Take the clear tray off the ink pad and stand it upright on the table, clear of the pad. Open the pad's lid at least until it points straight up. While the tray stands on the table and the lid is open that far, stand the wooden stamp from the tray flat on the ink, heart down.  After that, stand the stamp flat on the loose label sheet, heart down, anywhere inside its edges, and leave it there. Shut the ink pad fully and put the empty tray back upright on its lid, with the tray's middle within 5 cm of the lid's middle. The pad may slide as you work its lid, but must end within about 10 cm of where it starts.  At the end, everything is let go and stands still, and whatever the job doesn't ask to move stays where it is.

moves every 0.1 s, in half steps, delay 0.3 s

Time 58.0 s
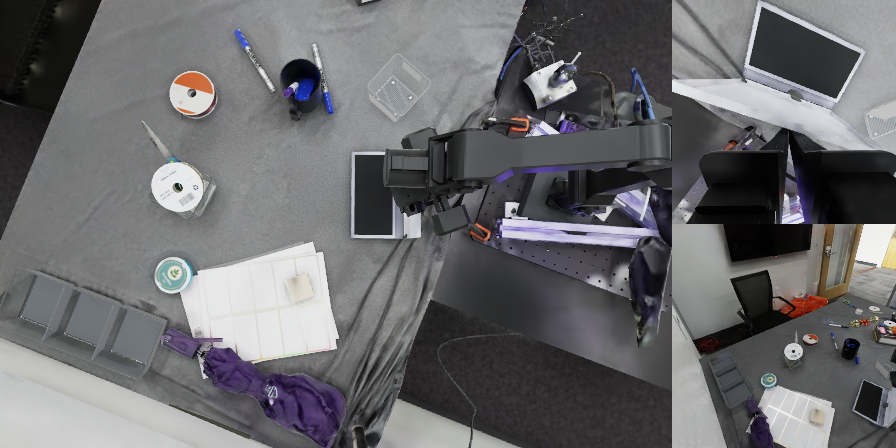C587 R542688277500600501466499594000

R424526500
R431540500
R436550501
R447556499
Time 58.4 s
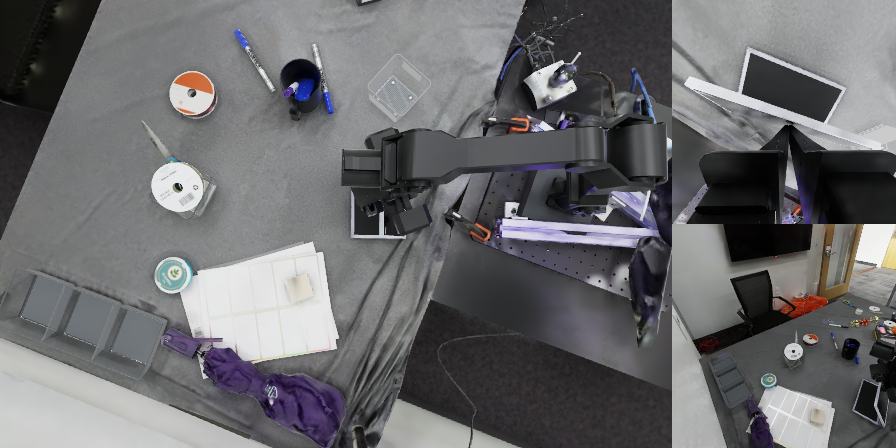C587 R526692277500600501466499594000

R456556500
R471550499
R481542499
R488530499
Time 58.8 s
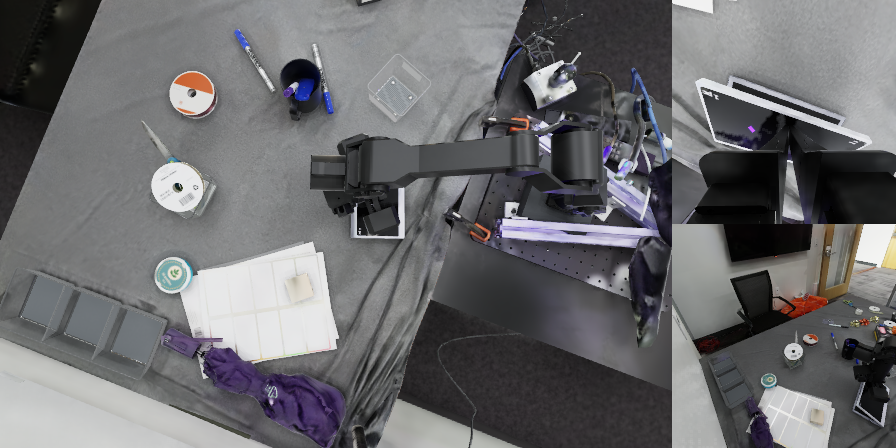C587 R516703277500600501466500594000

R491520499
R496510499
hold
hold
